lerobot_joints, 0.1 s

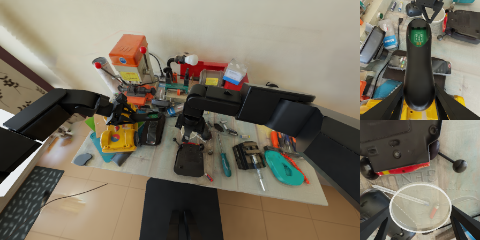R joints -55 13 83 -89 21 87 9, 450 -26 78, -6 2 -100, 29 96 0, 79. L joints 25 -51 -35 87 46 -65 -35, 472 226 159, 7 -69 -72, -99 -11 0, 42. Torso joints 20. Base. Camera 216 25 594, 49 -1 -87, 0 -100 1
{"right_j1.pos": -54.6, "right_j2.pos": 13.3, "right_j3.pos": 82.9, "right_j4.pos": -88.6, "right_j5.pos": 21.3, "right_j6.pos": 87.1, "right_j7.pos": 9.4, "right_grip.pos": 79, "left_j1.pos": 25.0, "left_j2.pos": -51.2, "left_j3.pos": -34.6, "left_j4.pos": 87.2, "left_j5.pos": 45.7, "left_j6.pos": -64.9, "left_j7.pos": -35.0, "left_grip.pos": 42, "t1.pos": 20.0, "forward.pos": 0.0, "left.pos": 0.0, "turn_left.pos": 0.0}

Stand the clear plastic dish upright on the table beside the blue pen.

{"right_j1.pos": -56.3, "right_j2.pos": 12.7, "right_j3.pos": 88.2, "right_j4.pos": -86.6, "right_j5.pos": 12.9, "right_j6.pos": 82.6, "right_j7.pos": 13.9, "right_grip.pos": 75, "left_j1.pos": 25.0, "left_j2.pos": -51.2, "left_j3.pos": -34.6, "left_j4.pos": 87.2, "left_j5.pos": 45.7, "left_j6.pos": -64.9, "left_j7.pos": -35.0, "left_grip.pos": 31, "t1.pos": 20.0, "forward.pos": 0.0, "left.pos": 0.0, "turn_left.pos": 0.0}
